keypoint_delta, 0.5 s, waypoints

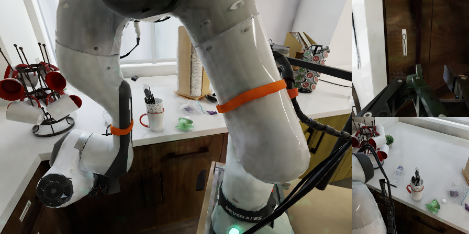R -306 528 507, -17 64 75, 16 77 -62, 36. Camera 802, 0 48 88, 100 0 0

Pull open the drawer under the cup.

R486517514495490504496499501
